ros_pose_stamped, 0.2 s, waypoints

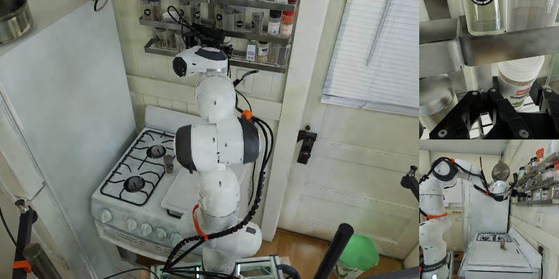R 712 -91 577, 82 -54 -20, -56 -82 -7, 43. Camera -558 76 1236, 73 -6 -68, -8 -100 0
pose: {position: {x: 0.7123, y: -0.0913, z: 0.5767}, orientation: {x: 0.734, y: -0.250, z: 0.611, w: 0.161}}
gripper: {position: 0.0426}

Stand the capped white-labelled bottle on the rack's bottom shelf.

pose: {position: {x: 0.7210, y: -0.0920, z: 0.5765}, orientation: {x: 0.785, y: -0.246, z: 0.545, w: 0.159}}
gripper: {position: 0.0031}
